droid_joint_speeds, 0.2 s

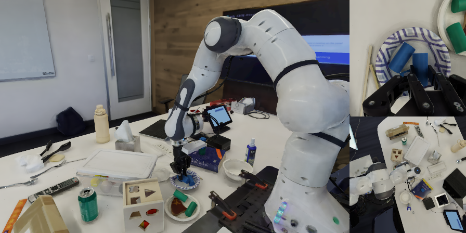R joints -11 48 5 -120 -6 154 -7, 476 -35 48, -24 5 -97, -8 99 7, 28. Camera -98 565 661, 69 -64 -34, -67 -74 2

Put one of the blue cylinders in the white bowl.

[-0.20, -0.22, -0.07, -0.22, 0.00, 0.02, -0.02, 1.00]
